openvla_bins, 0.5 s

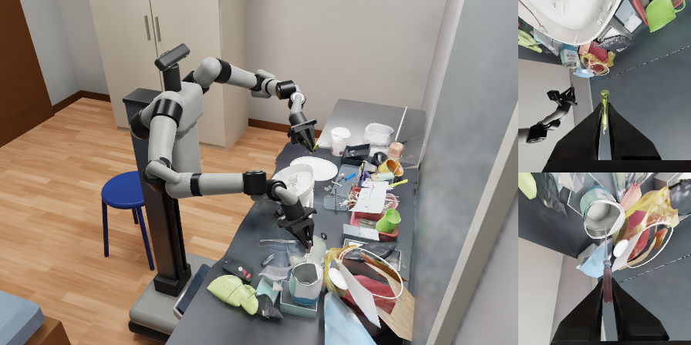R 138 202 1194, 40 89 21, 83 -45 34, 13. L 184 -82 1451, 40 87 -29, 91 -34 24, 9. Camera 1123, 0 -83 -56

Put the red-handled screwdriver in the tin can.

127 186 164 128 128 129 18 128 128 128 128 128 128 9
